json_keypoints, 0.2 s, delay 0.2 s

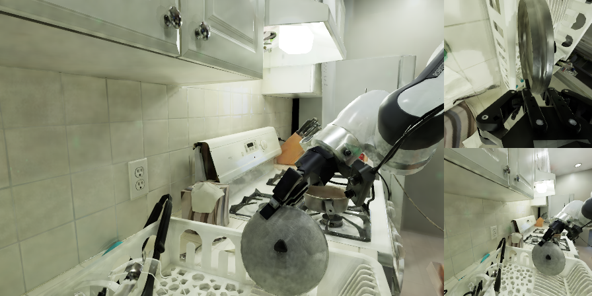R 485 56 166, 52 57 -63, -9 78 62, 22. Camera 340 506 369, 47 -87 -16, -88 -48 0
{"arm": {"points": [421.5, -12.3, 241.7, 486.5, 39.4, 152.5, 482.6, 72.3, 178.7]}}

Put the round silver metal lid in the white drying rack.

{"arm": {"points": [429.3, -15.4, 252.5, 496.8, 44.6, 172.8, 494.8, 60.1, 185.4]}}
